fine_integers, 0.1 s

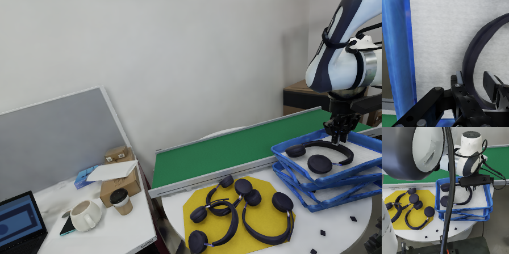R 441 -282 177, -4 5 -100, 8 100 4, 32. Camera 58 315 599, 90 -17 -40, -28 -93 -24
44148,-28170,17681,-1154,-31012,-703,3198

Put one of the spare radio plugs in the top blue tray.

42722,-25336,22303,-804,-30922,-631,3128
